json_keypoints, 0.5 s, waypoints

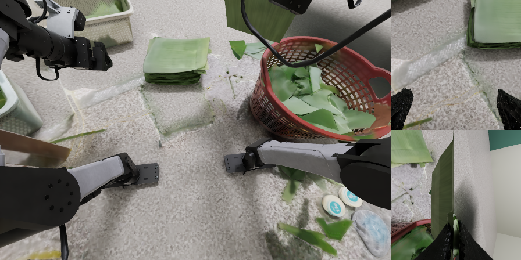R 282 -183 444, 87 -7 -49, 45 -30 84, 9. L 303 266 262, 58 -10 -81, -15 -99 1, 94. Camera -64 24 561, 38 -9 -92, -12 -99 5
{"right": {"points": [177.5, -175.4, 502.9, 275.2, -179.0, 431.7, 288.2, -187.7, 455.9]}, "left": {"points": [234.0, 277.6, 358.8, 294.6, 209.8, 262.2, 311.8, 322.0, 260.9]}}

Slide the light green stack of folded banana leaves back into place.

{"right": {"points": [146.4, -327.6, 503.1, 237.0, -380.1, 443.7, 241.5, -388.4, 461.3]}, "left": {"points": [234.0, 277.5, 358.9, 294.6, 209.4, 262.3, 311.9, 322.0, 260.9]}}
